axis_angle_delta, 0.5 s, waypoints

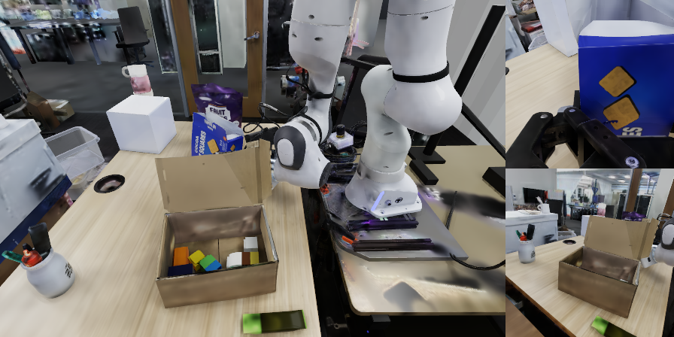R 452 -100 68, 77 -59 -23, -63 -74 -21, 71. Camera 370 591 537, 0 -80 -60, -100 0 0

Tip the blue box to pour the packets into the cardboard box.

position: 5.6 0.8 2.9; rotation: 0.87 -0.49 -0.01 34.9; gripper: 7.1
